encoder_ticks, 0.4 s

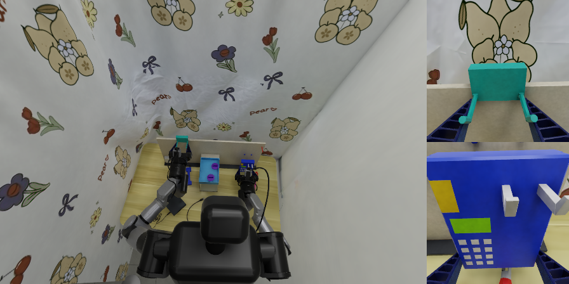R joints -13 -20 24 -89 37 31 -26, 527 -213 72, 94 -3 -34, -3 -100 1, 84. L joints -24 37 -27 -110 -32 44 21, 580 197 301, 100 -3 -3, -3 -100 0, 66. Camera -82 22 1413, 52 -1 -85, 2 -100 2
1901,1816,2324,1035,2466,2399,1750,84,1773,2471,1746,794,1687,2547,2291,66

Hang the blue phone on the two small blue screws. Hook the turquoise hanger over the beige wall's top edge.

1901,1816,2324,1035,2466,2399,1750,42,1786,2455,1745,819,1655,2523,2273,25
